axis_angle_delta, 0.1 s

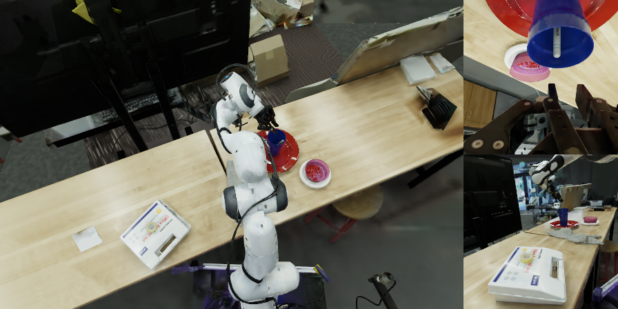R 647 -77 229, -23 -64 -73, 94 -34 0, 27. Camera -83 109 1422, 45 1 -90, 0 -100 -1

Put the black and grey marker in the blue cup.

done
